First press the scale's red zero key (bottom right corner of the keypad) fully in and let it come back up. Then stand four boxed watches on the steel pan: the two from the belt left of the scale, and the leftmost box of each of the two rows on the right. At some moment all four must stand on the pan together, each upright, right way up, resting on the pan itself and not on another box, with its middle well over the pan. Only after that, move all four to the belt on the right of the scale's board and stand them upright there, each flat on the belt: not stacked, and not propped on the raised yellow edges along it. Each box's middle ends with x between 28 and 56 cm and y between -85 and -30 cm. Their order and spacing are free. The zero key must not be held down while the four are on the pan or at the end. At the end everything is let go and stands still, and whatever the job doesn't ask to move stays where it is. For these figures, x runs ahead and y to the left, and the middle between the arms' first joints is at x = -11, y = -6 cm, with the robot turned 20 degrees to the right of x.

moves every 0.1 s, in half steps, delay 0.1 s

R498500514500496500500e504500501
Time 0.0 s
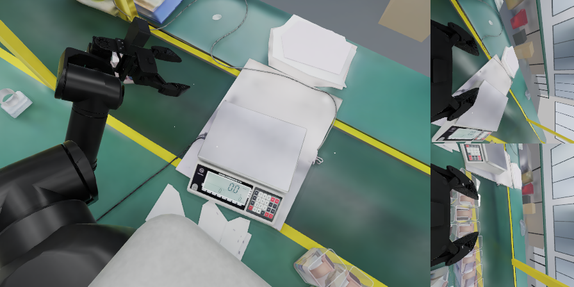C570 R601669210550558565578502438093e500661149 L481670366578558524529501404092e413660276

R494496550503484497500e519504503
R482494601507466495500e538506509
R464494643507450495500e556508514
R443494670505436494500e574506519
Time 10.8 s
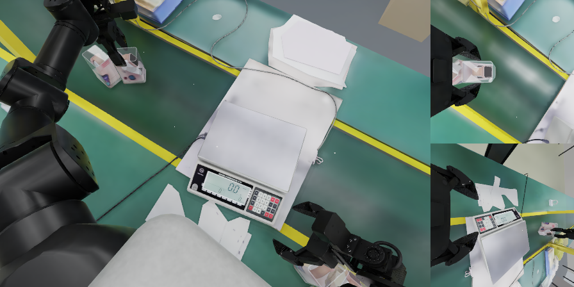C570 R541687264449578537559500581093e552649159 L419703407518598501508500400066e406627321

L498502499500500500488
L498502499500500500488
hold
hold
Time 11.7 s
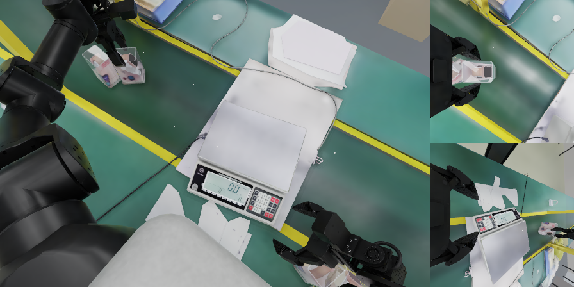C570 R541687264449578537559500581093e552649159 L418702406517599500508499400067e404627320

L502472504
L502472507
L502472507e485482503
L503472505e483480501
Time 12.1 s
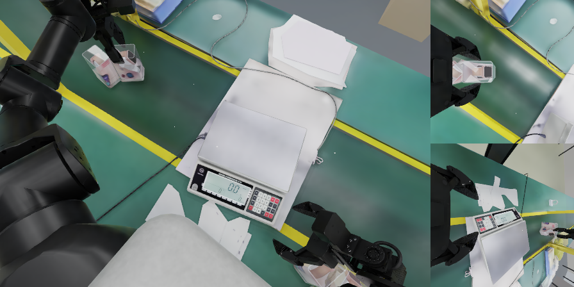C570 R541687264449578537559500581093e552649159 L418698406518598501508499400067e403626320

L497474503
L500484503
L503488505
L505492504
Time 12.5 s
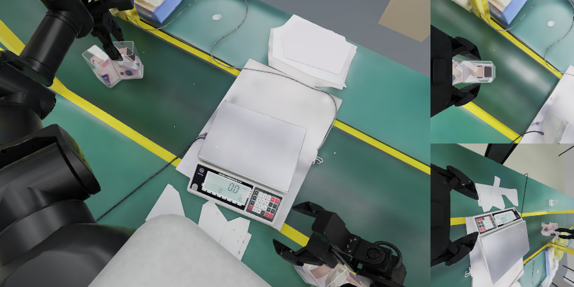C570 R541687264449578537559500581093e552649159 L418695407517599501508499400067e401623320

L503494503
L503494503
L503494503
L503496503
L500496503
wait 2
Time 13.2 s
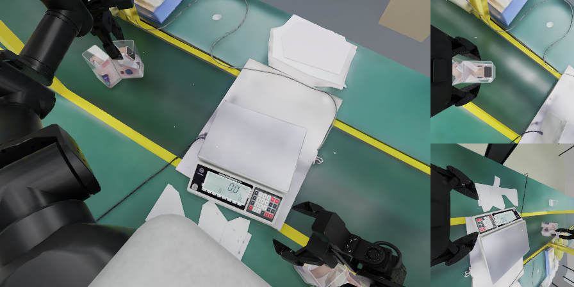C570 R541687264449578537559500581093e552649159 L418694407517598501508500400067e401623320

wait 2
L510498501e502500501
L537490503501506498490e507500504
L577480506504514498490e513500509
L615468504507522495490e519498514
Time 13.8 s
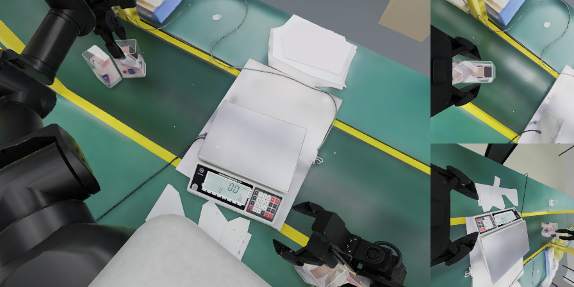C570 R541687264449578537559500581093e552649159 L423693407518598501505500400067e402623321

L646458496508528494490e525496517
L669450484508532494490e531494522
L687442466507536492490e537492524
L696438444505540494490e539488525
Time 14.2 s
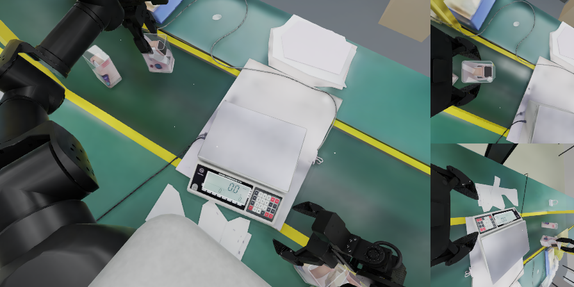C570 R541687264449578537559500581093e552649159 L453684405523597502487505401066e407622324

L695436420507542495490e539484525
L685436395507544495490e536482523
L668440373505546497490e534480522
L644448354504546501490e534476522
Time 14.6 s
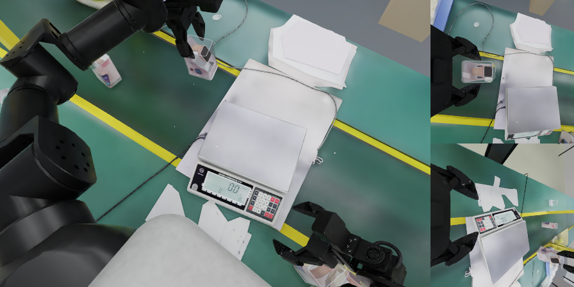C570 R541687264449578537559500581093e552649159 L490672388527596498460510409066e414619329

L617458342503546503490e531474522
L587468337502544504490e527472518
L555476341502540507490e523472517
L530484349501538508490e519474514
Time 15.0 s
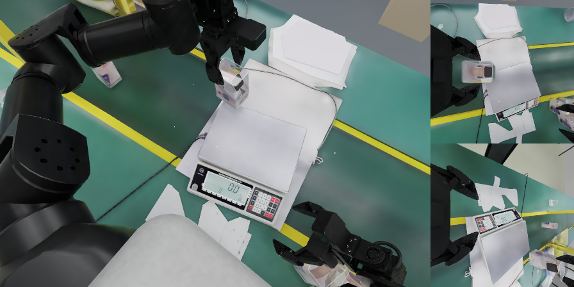C570 R541687264449578537559500581093e552649159 L511664357524597491434509425066e420614333

L509494360499534510490e516474512
L492498377499528510490e515476510
L481502396499524510490e511480509
L478502418499520510490e508484507
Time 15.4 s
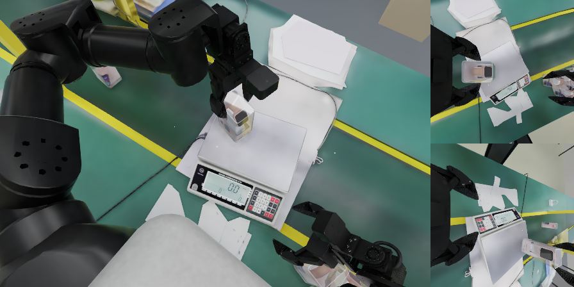C570 R541687264449578537559500581093e552649159 L512662330515598486419504441066e423609335

L481502442499514507490e506486505
L489502467500508503490e503492503
L495502488e502496501
hold
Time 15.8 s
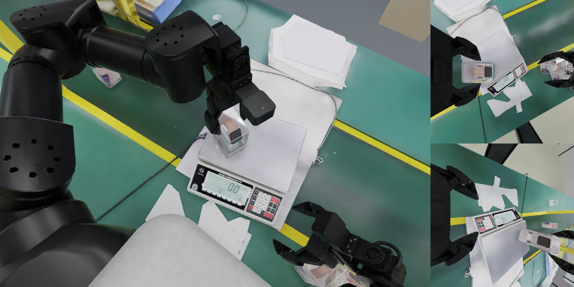C570 R541687264449578537559500581093e552649159 L509663320509598485415500448066e423607336

hold
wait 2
L508504494
L513508488
L517512483
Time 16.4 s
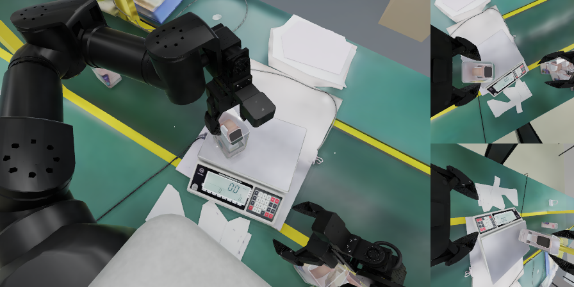C570 R541687264449578537559500581093e552649159 L510663319510598485415500447066e424607336

L517512483
L516512485e523492507
L516514485e523488507
L513514490
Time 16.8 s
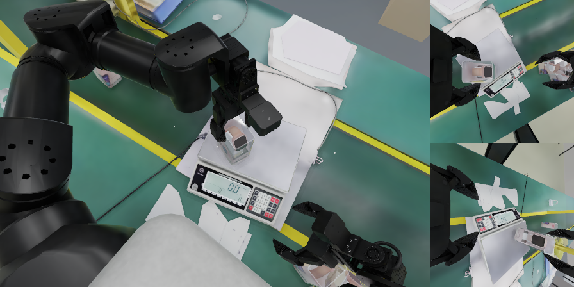C570 R541687264449578537559500581093e552649159 L513665316510598485415500448066e428608336

L513516488
L509520489
L509522492
L504526495
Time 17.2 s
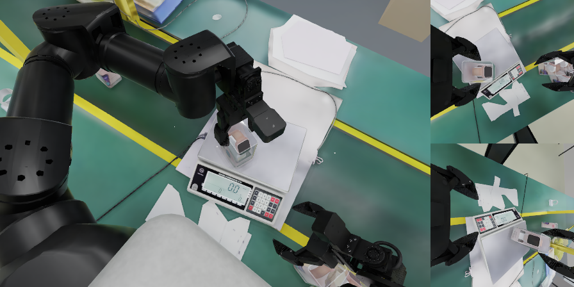C570 R541687264449578537559500581093e552649159 L515669314510598485415501448066e431609337

L503526497e504498501
L501516498500500503518e504494501
L499504502502502501518
L500502500500500500515
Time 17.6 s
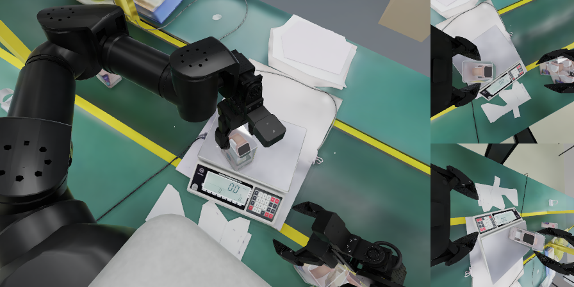C570 R541687264449578537559500581093e552649159 L516672314509598485415500448072e432609337

L500502497500500500507
L498502499
hold
hold
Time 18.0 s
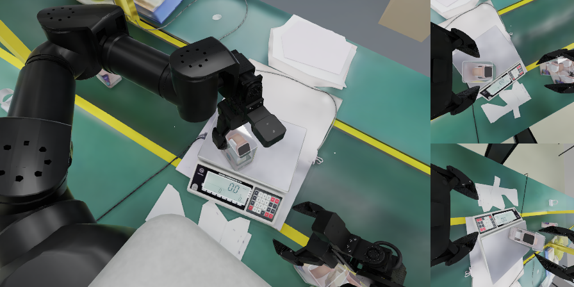C570 R541687264449578537559500581093e552649159 L516672314509598485415500448084e432609337

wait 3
L500492500
L500484500
L502478501
L503476503
L502476501
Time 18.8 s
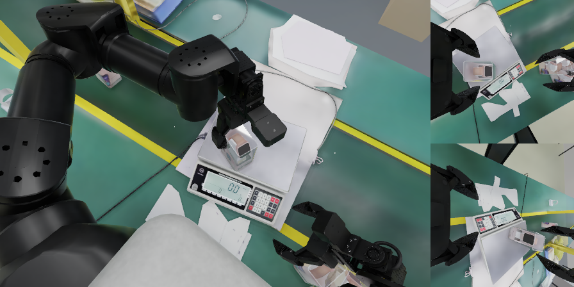C570 R541687264449578537559500581093e552649159 L515670313509599485414500448084e432608337

L500476503
L500476503
L500476503e500476506
L500476503e500474506
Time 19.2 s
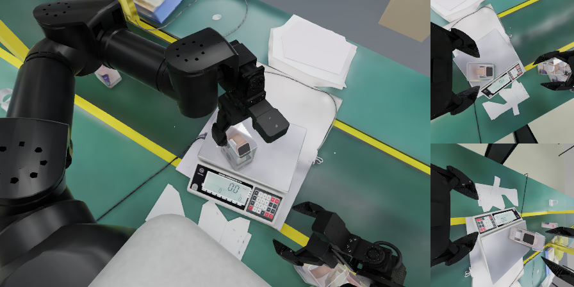C570 R541687264449578537559500581093e552649159 L515666314509598485414500448084e432606337

L500476506
L499486502
L500496500
hold
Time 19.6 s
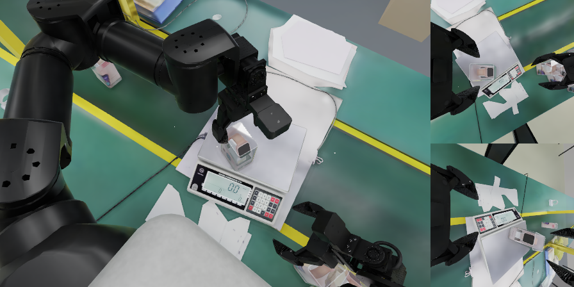C570 R541687264449578537559500581093e552649159 L516662314510599486414501448084e432603338

hold
L498500509e496496499
L493500533504498501500e486490501
L484502571511496502500e472482499
L472502603516494503500e457474498
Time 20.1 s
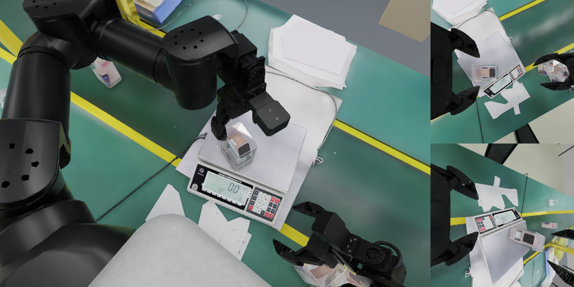C570 R541687264449578537559500581093e552649159 L515662318509599488414501448084e430601338

L457502629517492504500e443468493
L438500652522490505500e431466488
L415498667523488507500e421466482
L386498669520486507500e414470474
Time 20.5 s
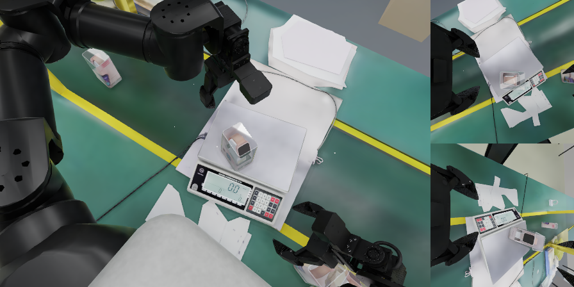C570 R541687264449578537559500581093e552649159 L507663340507600499416506446084e421596337

L361500665518484510500e408476466
L338504651515484510500e410486457
L324512628509486511500e411494450
L311522604505484510500e415504445
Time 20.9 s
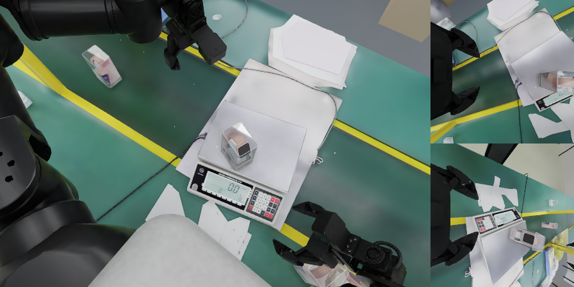C570 R541687264449578537559500581093e552649159 L478663375499599514420508441084e401592329

L310532574501484508500e422514441
L317542544496486507500e430522440
L336548519493488505500e440526443
L359550498493490502500e452526448
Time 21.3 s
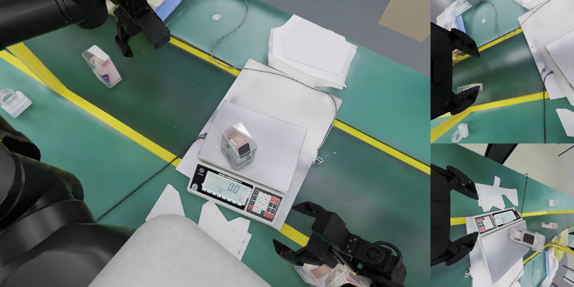C570 R541687264449578537559500581093e552649159 L442670388492599513424503435084e387594318

L387548487492492501500e463524455
L418538485492494501500e475520468
L453524491496494499500e487514481
L480510496e492506491
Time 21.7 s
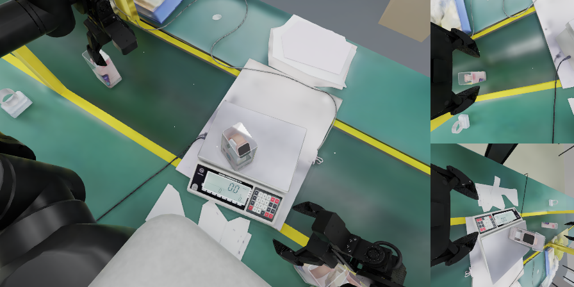C570 R541687264449578537559500581093e552649159 L422678386491599508427499432084e380598311

L496502499
hold
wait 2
L496504505e502500501
L487514515e506500508
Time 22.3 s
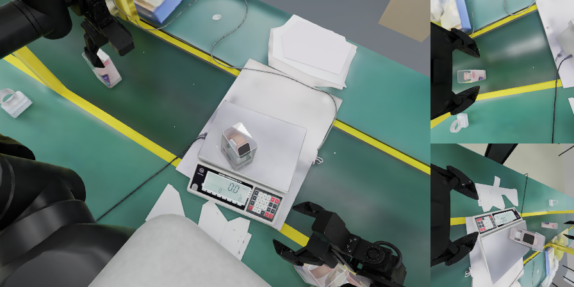C570 R541687264449578537559500581093e552649159 L420679386492599508428499431084e380599310

L475528529e513502516
L463538542500498503500e520502523
L450544549502496504500e525502529
L439544553502494504500e528502529
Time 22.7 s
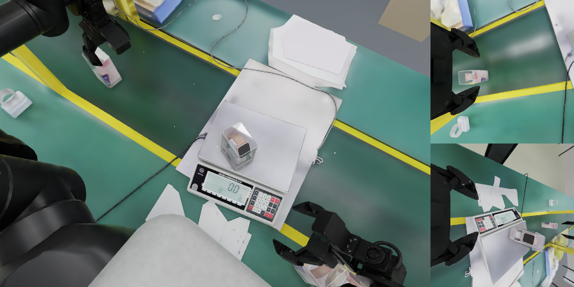C570 R541687264449578537559500581093e552649159 L415685392491599508428500430084e382599313

L429540552502494504500e529500530
L423530553503494505500e531498532
L420520547505494507500e529496528
L425510544506494505500e526496525
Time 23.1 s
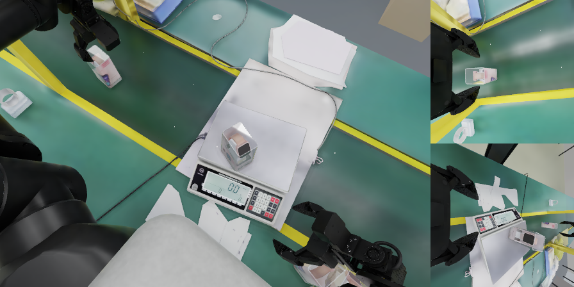C570 R541687264449578537559500581093e552649159 L401692403489599510431500428084e388599319

L433502535506496505500e524496521
L448496527505496507500e518496516
L469496515e512496510
L488496508e506498505
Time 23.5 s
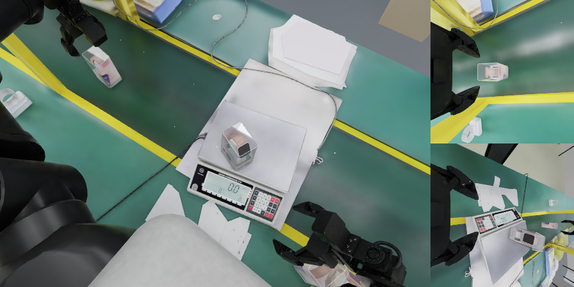C570 R541687264449578537559500581093e552649159 L389693409485598513433500426084e392599323

L499498504
hold
hold
hold
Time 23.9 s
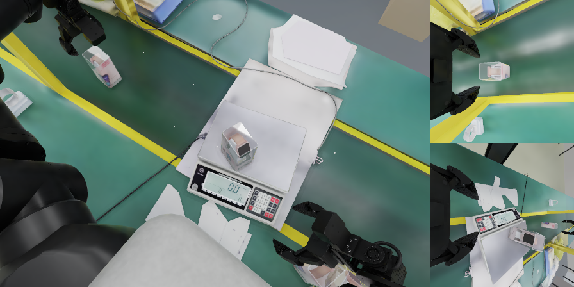C570 R541687264449578537559500581093e552649159 L388693409484598513433499426084e393599323

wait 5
L505506494
L511510491
L515514486
L513514488
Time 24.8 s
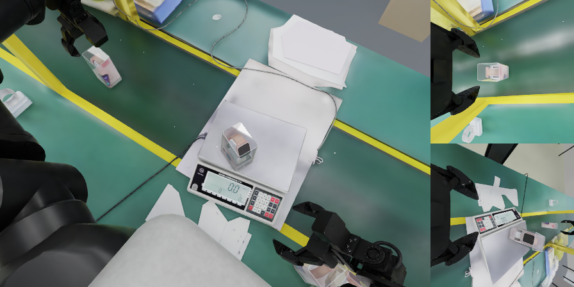C570 R541687264449578537559500581093e552649159 L390694409484598514433500426084e392599323

L512516486
L510518488
L506522490
L502524491
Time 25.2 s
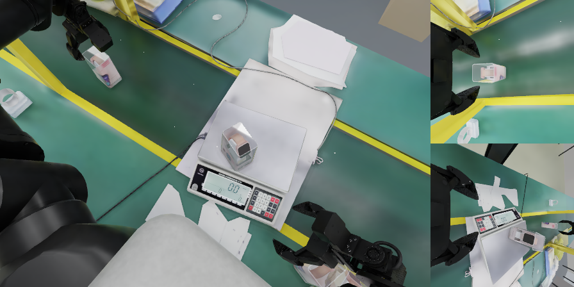C570 R541687264449578537559500581093e552649159 L393696407485598514433500426084e391600321

L498526493
L500524497
L497524497
L494524498
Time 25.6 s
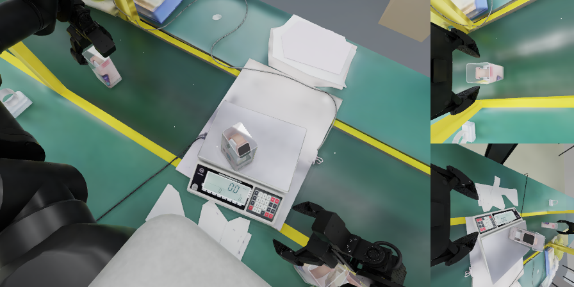C570 R541687264449578537559500581093e552649159 L393701406486598514433501426084e392600322

L494516498499500502470
L493506496500500503470
L497500497502500501475
L500502497500500500488
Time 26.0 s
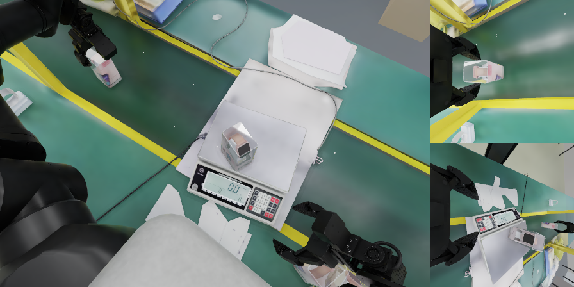C570 R541687264449578537559500581093e552649159 L393704406485598514433500426067e393600323

L500502497498500499488
L498500499500500500488
hold
L501502498
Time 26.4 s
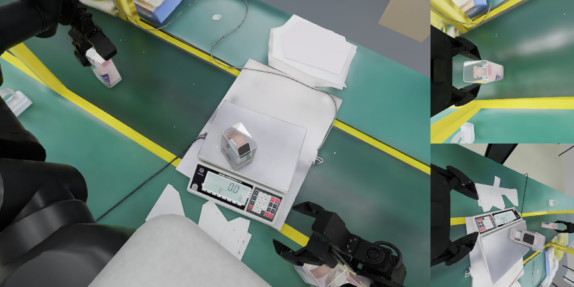C570 R541687264449578537559500581093e552649159 L393704406485598514433500426067e393600323

L500494500
L500484500
L500478500
L503478503
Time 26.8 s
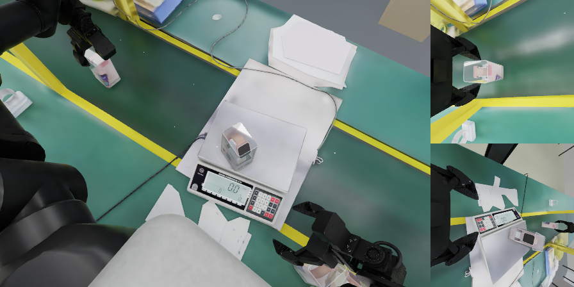C570 R541687264449578537559500581093e552649159 L392702406484598514433499426067e392600322

L505478504
L503476505
L503476505
L502478504
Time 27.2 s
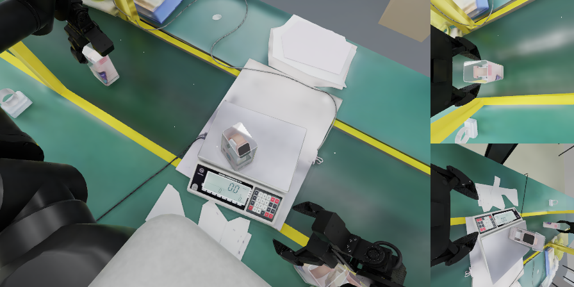C570 R541687264449578537559500581093e552649159 L392698406484598514433499426067e390600320

L503478503
L503478503
L503484505
L502492504
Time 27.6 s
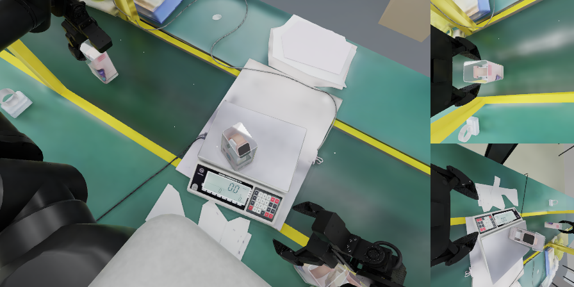C570 R541687264449578537559500581093e552649159 L393694406484598514433500426067e388601319

L500496503
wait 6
L505496504e505498504
L521484515502502504490e509492511
L546468532505504507490e518486518
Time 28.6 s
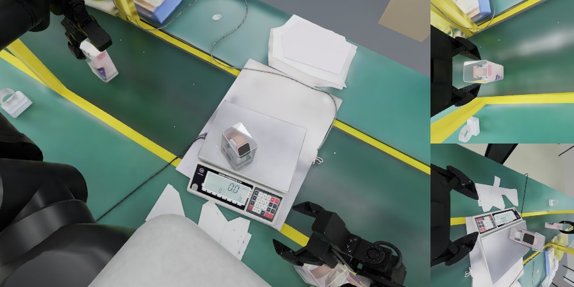C570 R541687264449578537559500581093e552649159 L393693406484598514433500426067e389600320

L581452544508508509490e529480528
L609440549511510512490e538476533
L637434544512512513490e547474538
L665432532512512513490e557474541
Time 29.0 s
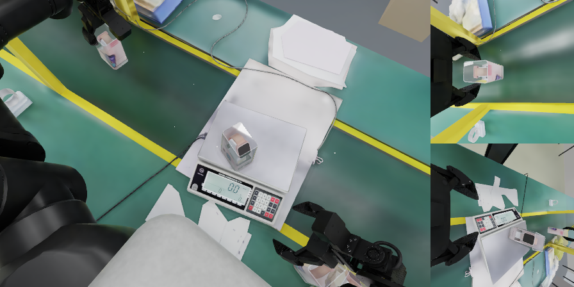C570 R541687264449578537559500581093e552649159 L409683415477595521431499428067e395596325

L691436511512514510490e567478542
L710442486510516506490e573482541
L719452457507516504490e578486538
L721460427504516501490e585492533
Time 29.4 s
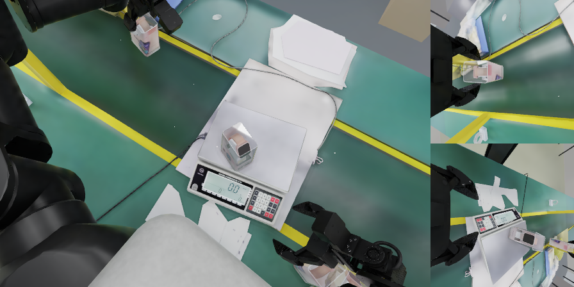C570 R541687264449578537559500581093e552649159 L445670415472591530426499433067e407592332

L718472397501518496490e586500529
L704482370497516492490e585506523
L684490350492514493490e587512519
L664494337489514491490e585518512
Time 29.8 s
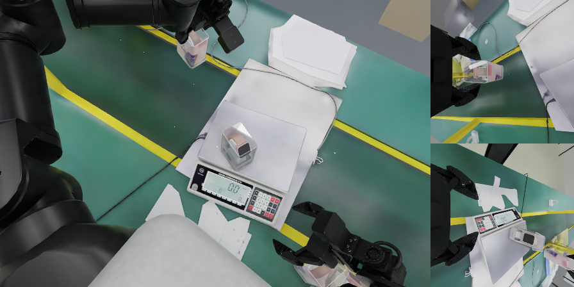C570 R541687264449578537559500581093e552649159 L486664394477592532421501439067e424592338

L639498332485514490490e576520507
L610500339484514491490e567520502
L586500355484512491490e558520500
L562500376485508493490e547518498
